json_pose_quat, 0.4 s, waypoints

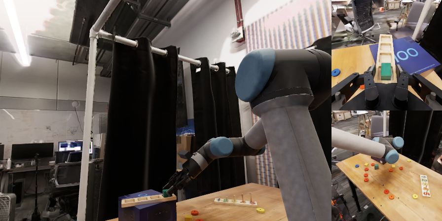R 579 172 157, 13 81 -58, 99 -16 0, 47. Camera -144 500 369, 90 -41 15, -41 -91 -5
{"arm": {"position": [0.579, 0.172, 0.157], "rotation": [0.298, -0.676, -0.575, -0.351], "gripper": 0.047}}

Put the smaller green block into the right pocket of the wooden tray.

{"arm": {"position": [0.577, 0.162, 0.182]}}
